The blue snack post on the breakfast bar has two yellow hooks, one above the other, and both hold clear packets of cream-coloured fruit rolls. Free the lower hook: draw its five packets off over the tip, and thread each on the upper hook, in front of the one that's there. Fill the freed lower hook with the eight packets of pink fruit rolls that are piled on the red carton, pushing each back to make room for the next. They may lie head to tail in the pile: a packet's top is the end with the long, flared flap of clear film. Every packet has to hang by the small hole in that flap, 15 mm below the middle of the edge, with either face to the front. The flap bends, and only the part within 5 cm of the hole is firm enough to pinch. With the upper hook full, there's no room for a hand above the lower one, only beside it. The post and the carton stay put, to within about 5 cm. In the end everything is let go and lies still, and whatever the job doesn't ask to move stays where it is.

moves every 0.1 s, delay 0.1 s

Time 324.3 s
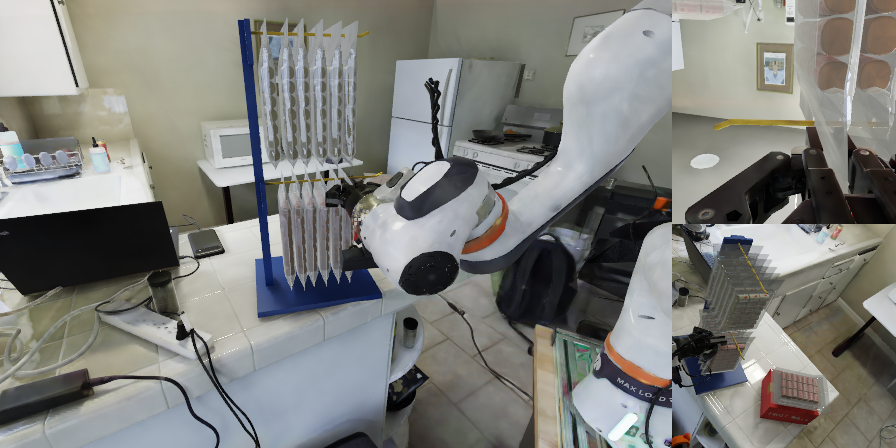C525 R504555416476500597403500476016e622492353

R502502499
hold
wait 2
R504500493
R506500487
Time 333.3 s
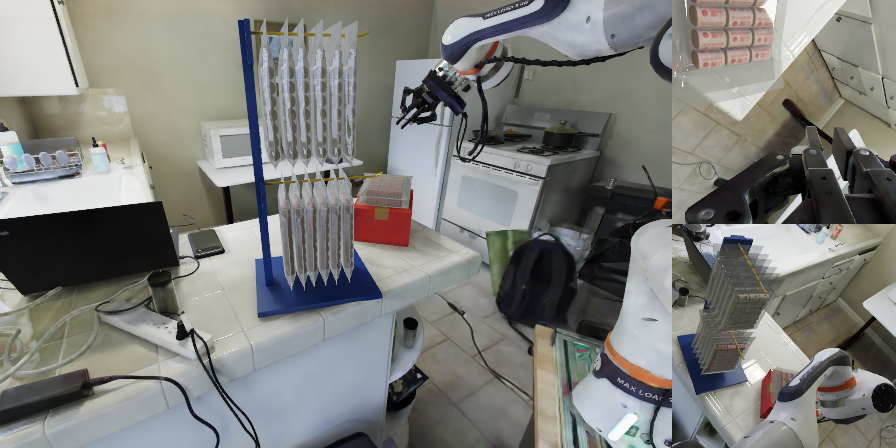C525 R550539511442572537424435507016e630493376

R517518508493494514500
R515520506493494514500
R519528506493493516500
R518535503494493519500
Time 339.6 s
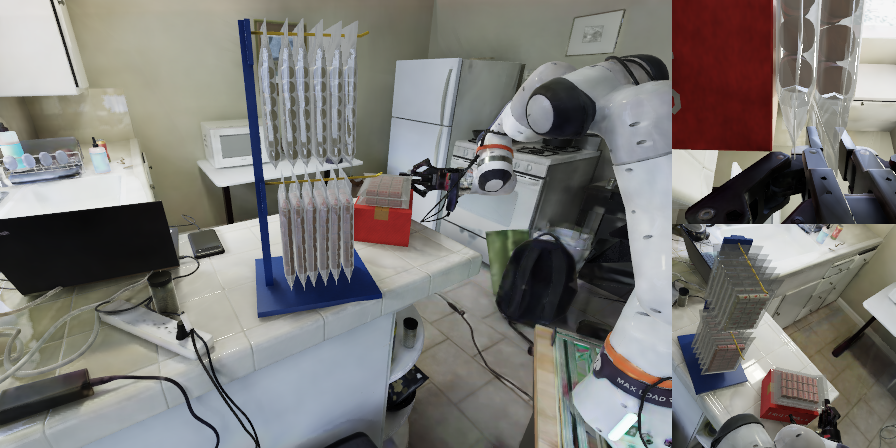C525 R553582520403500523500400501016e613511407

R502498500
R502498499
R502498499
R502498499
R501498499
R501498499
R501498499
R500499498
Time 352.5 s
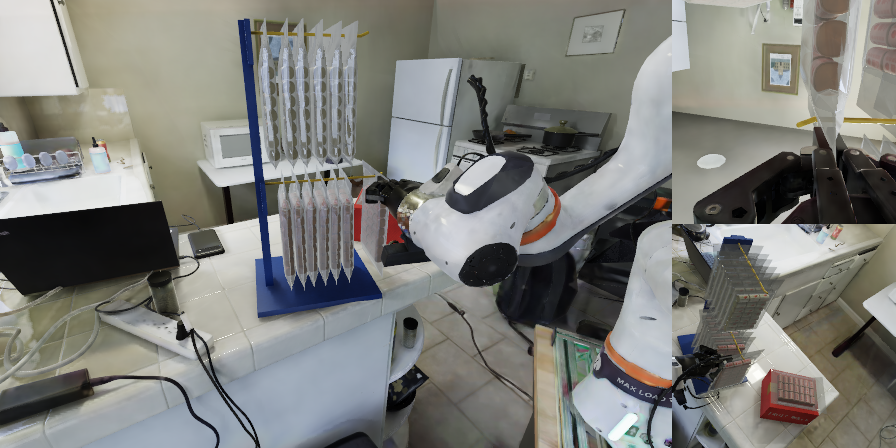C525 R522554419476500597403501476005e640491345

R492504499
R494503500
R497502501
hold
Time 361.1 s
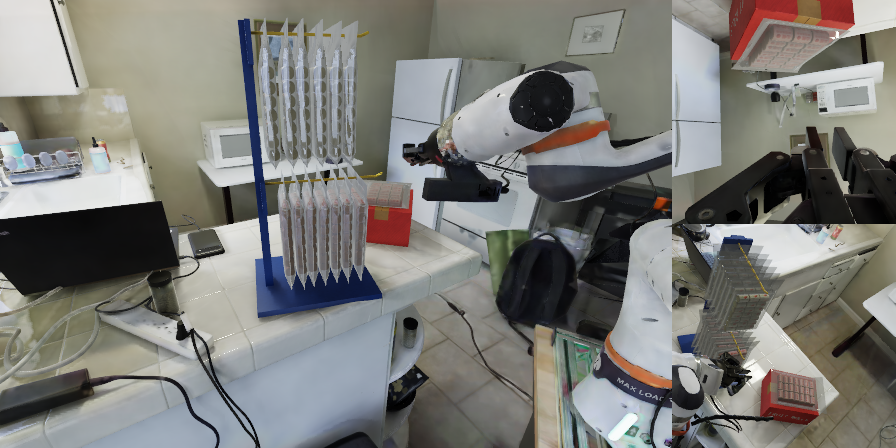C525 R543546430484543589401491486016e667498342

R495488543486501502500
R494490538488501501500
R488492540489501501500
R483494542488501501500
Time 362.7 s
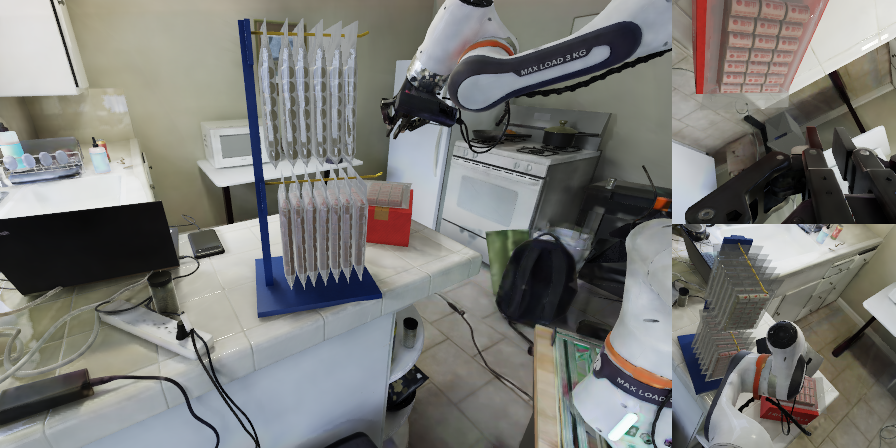C525 R535540474474577558405470496016e646491364

R488499550490501507500
R490498543492501505500
R495498544493500506500
R498499544493500507500
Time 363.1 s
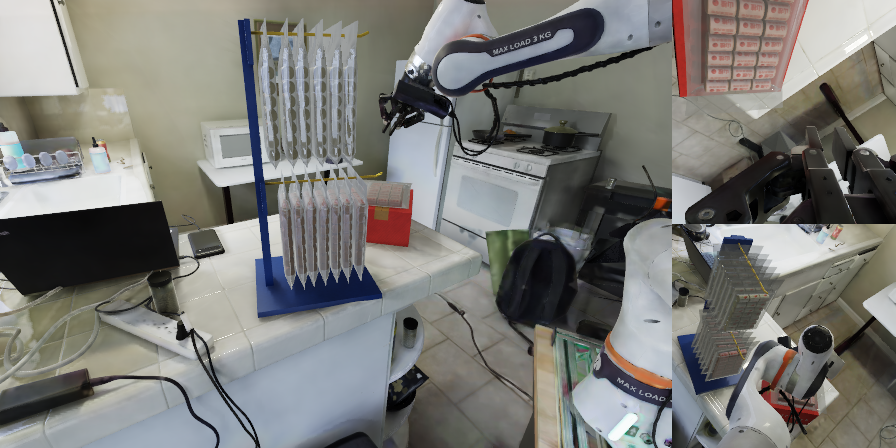C525 R535539486467580550407462500016e638491369

R503499548492500508500
R504499541494501506500
R510500539495500507500
R515502536495499508500
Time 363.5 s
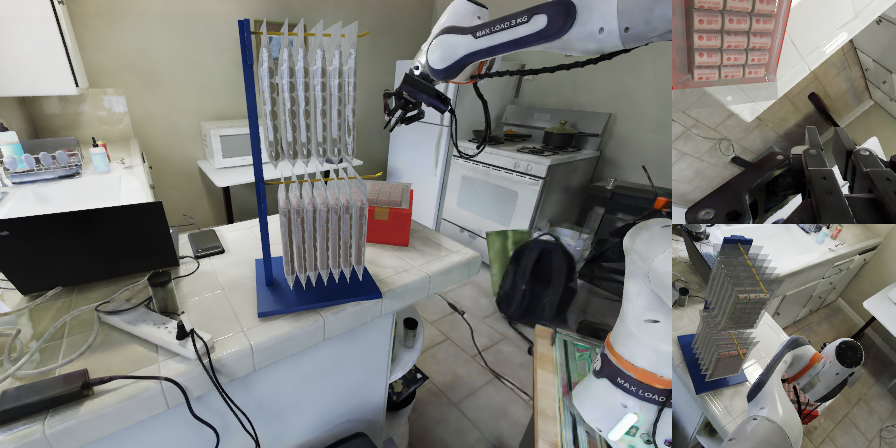C525 R537539498459580543412453503016e632492373

R522503537494499510500
R521503532495499507500
R525506528495499509500
R527509525495498511500
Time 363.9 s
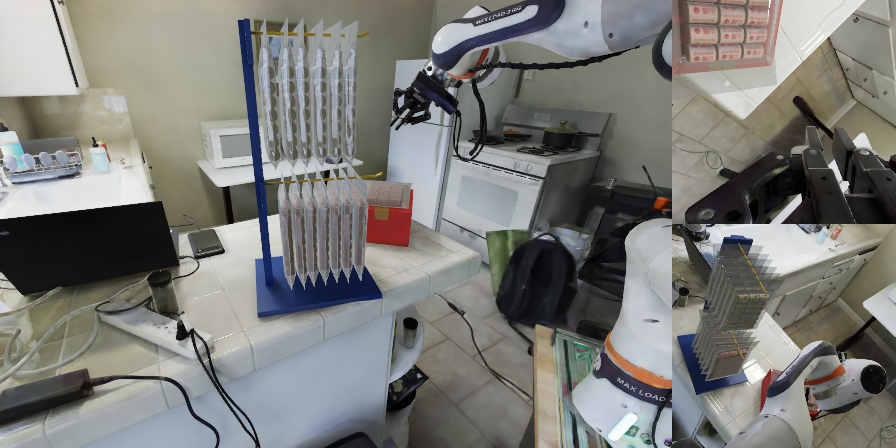C525 R545539509448576539419442504016e629493376

R531512525494497513500
R536518523494496515500
R536522521494495517500
R529522516495496515500
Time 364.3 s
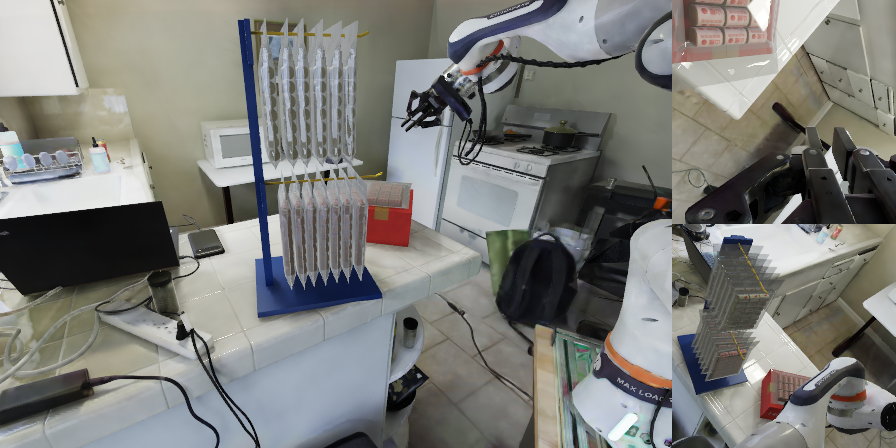C525 R556542516434567534430428505016e629494379

R525530511496496516500
R521537506496495517500
R516536503497496515500
R516541502497496516500
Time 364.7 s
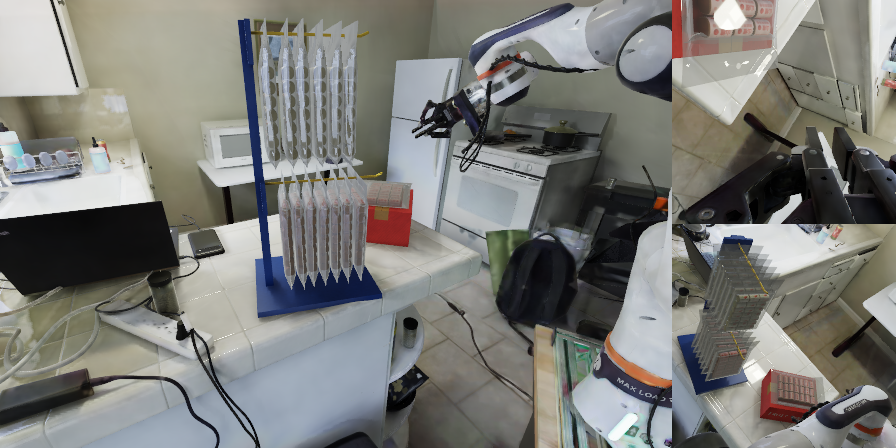C525 R564550519422554530444417504016e627495382

R513543500497496518500
R511541498497496517500
R510545498498496517500
R508547496498497518500
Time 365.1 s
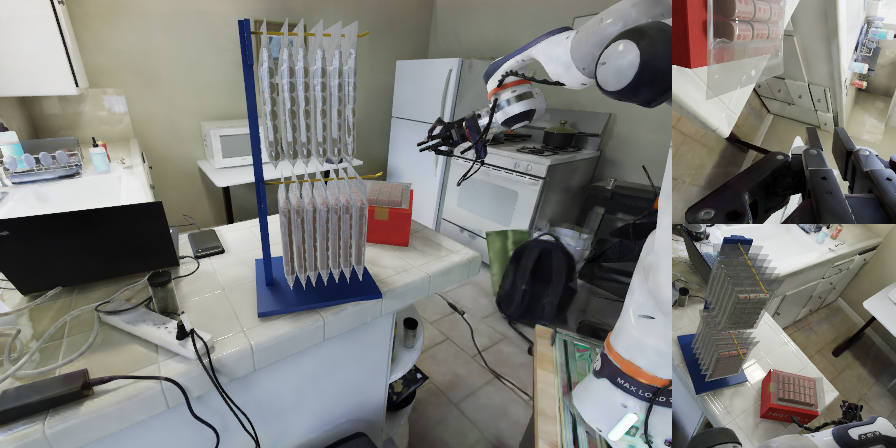C525 R568559519413541528458409503016e625497387

R505545496498497517500
R503548496499497518500
R501549496499497520500
R500545496499497519500
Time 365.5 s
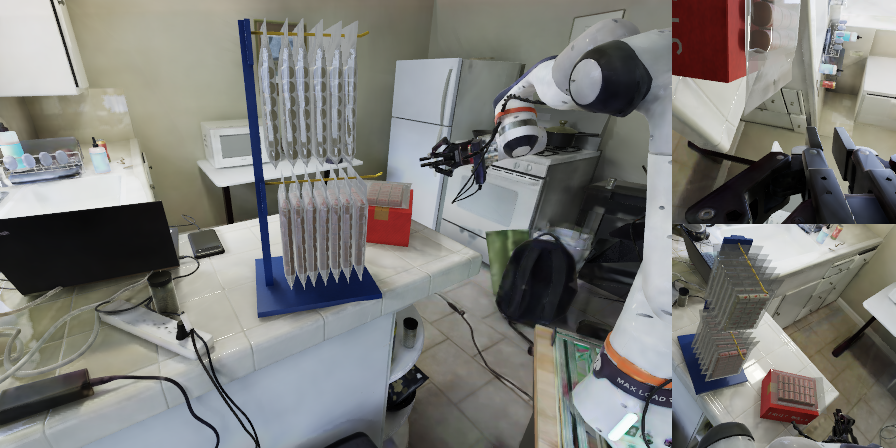C525 R570571519407525527475403502016e622501394

R496543498499497517500
R491536500500497515500
R488529501500497514500
R488524501499498512500
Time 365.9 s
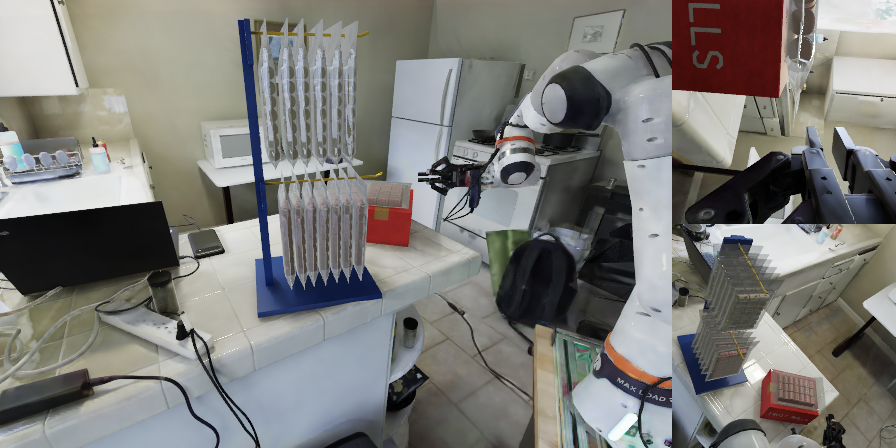C525 R569583518404509525491400500016e618507404

R492516502499498509500
R491508503499498506500
R491502504498498504500
R490499504498498503500
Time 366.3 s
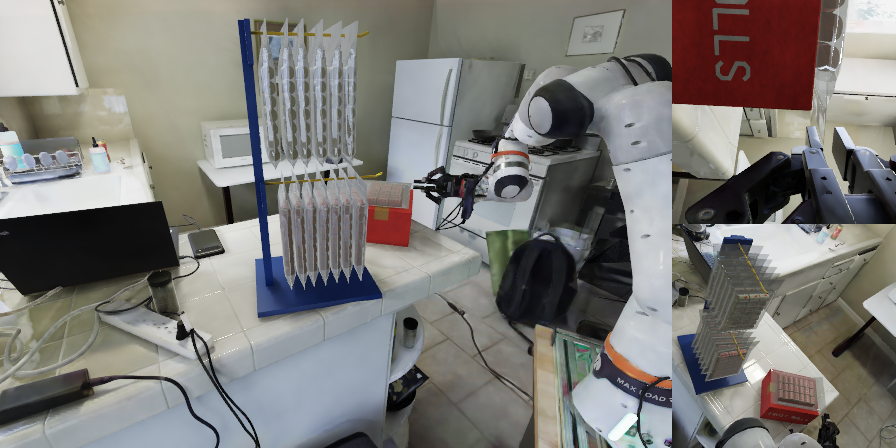C525 R565588518403502525498400498016e616512408

R489500504498498503500
R489502504497498502500
R489505504497499502500
R490506505497499502500
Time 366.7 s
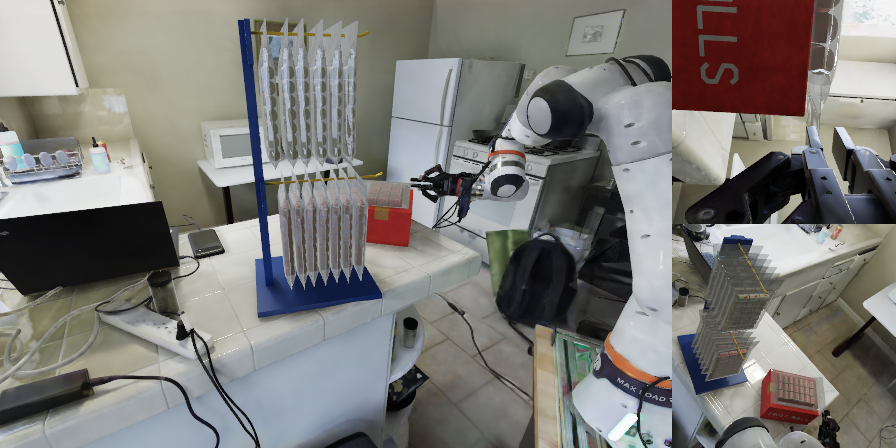C525 R563587519403501524499400497016e615512409

R493507505497499501500
R495507504497499501500
R497506504496500501500
R498506503496500501500
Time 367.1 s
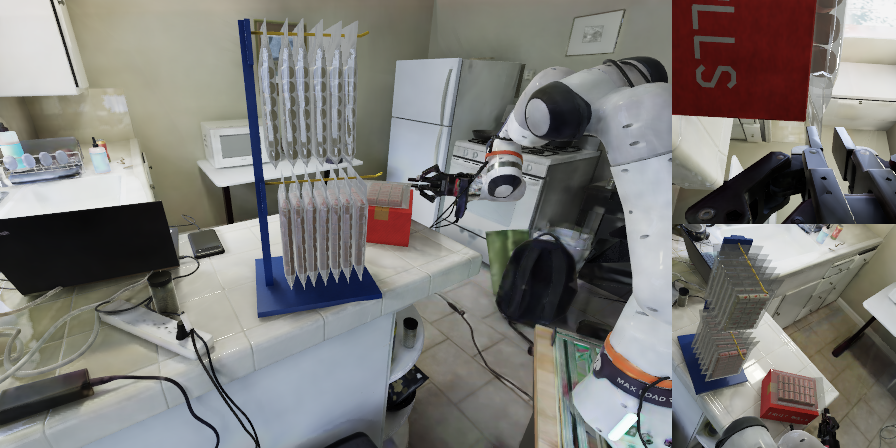C525 R561587519403500524499400497016e615513409

R498506503496500501500
R498506503496500501500
R499505503497500501500
R500503504497500501500
R501501503
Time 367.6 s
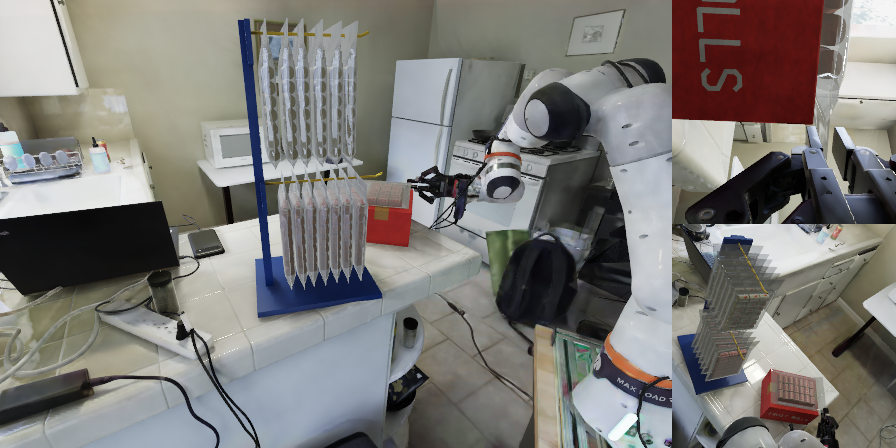C525 R561588519403500524500400499016e615513410

R501500502
hold
hold
hold
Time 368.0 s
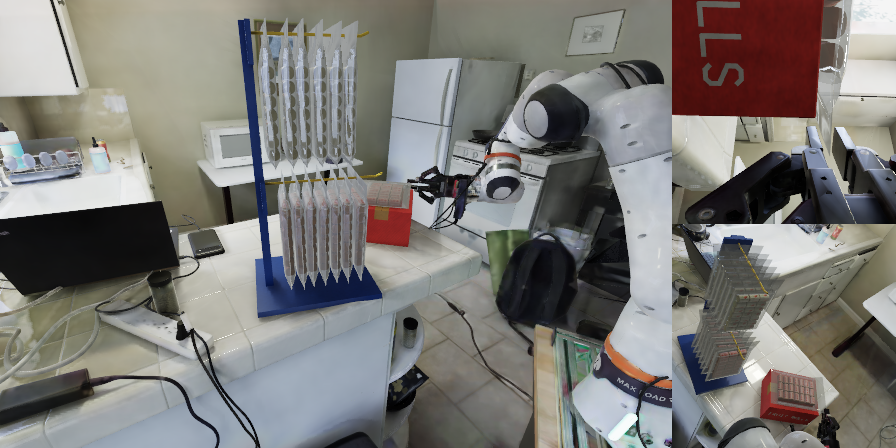C525 R561588520403499524501400500016e615514411

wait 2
R498500499
R497500500
R494500500
R491500501
R490500503
R489500503
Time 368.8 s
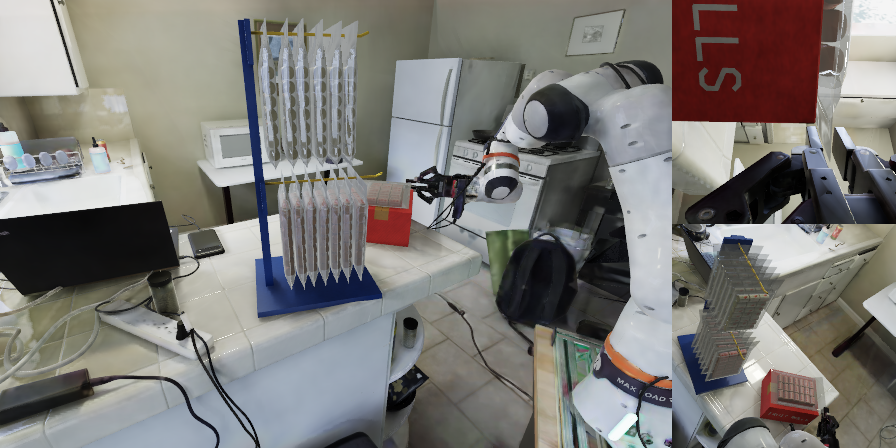C525 R559588520403499523501400500016e615514411

R489500504
R490501503
R491502503
R491502503
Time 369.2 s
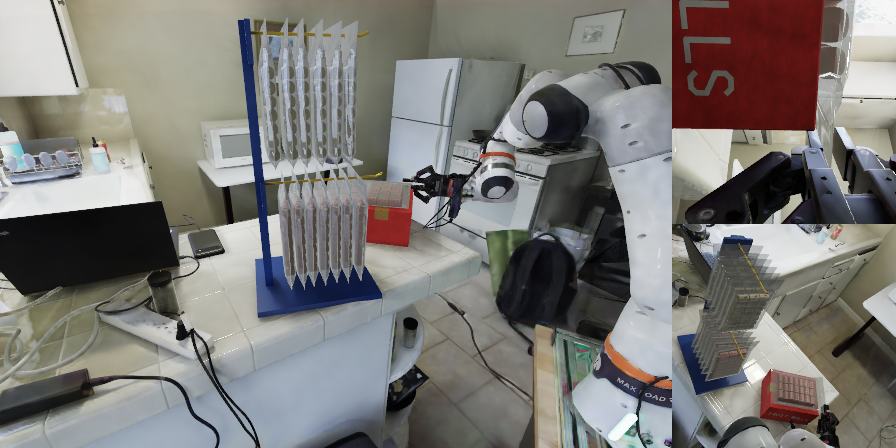C525 R556588521403499523501400500016e614514411

R493502502
R495502502
R496502501
R497501501
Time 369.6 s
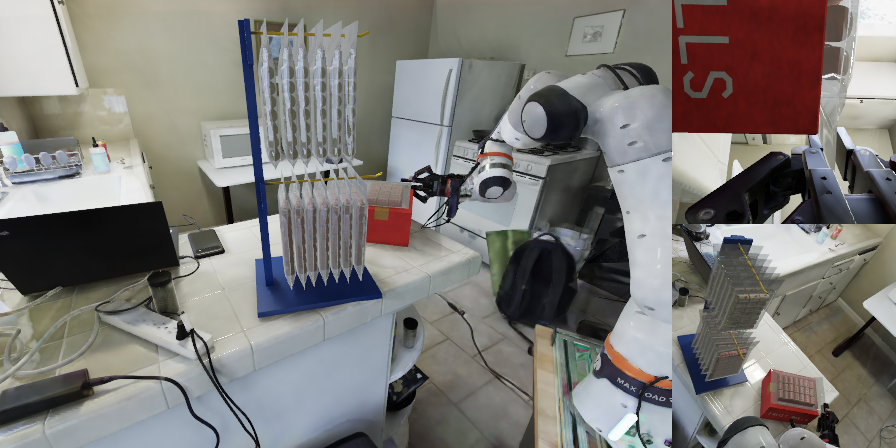C525 R555588521403499523501400500016e614515411

R497501501
R497501501
R497501500
R498501500
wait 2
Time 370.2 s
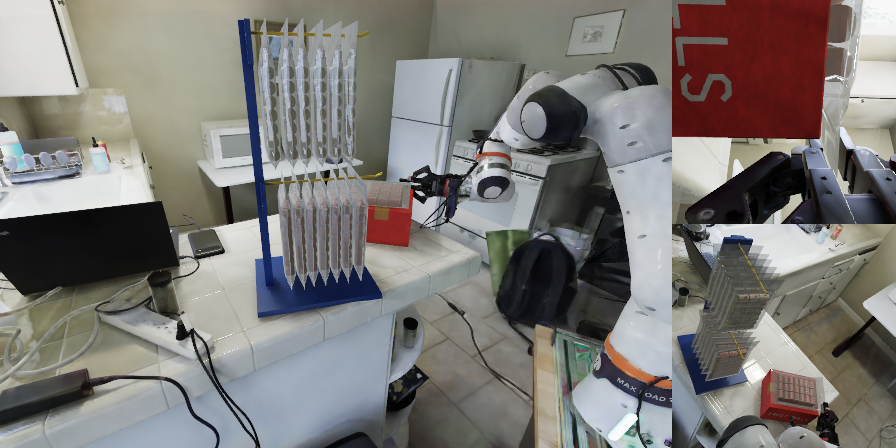C525 R554588521403499524501400500016e613515411

R502500500
hold
hold
hold
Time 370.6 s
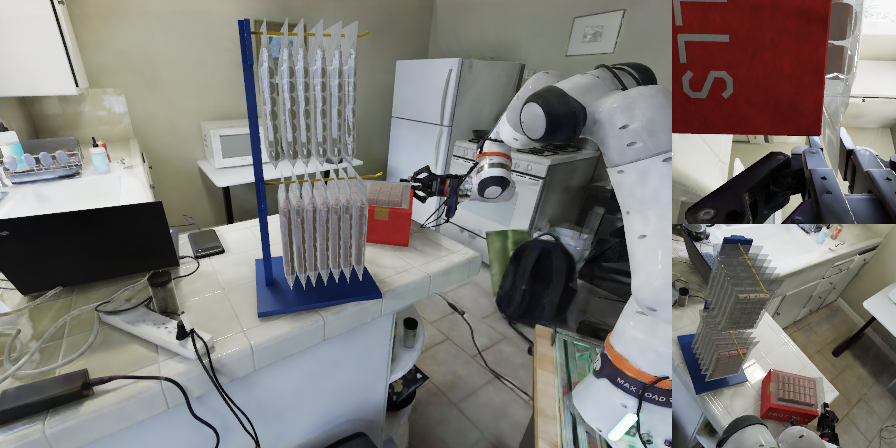C525 R555588521403500524500400500016e613515411

hold
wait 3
R501500499500500500484
R501500499500500500484
R501500499500500500487
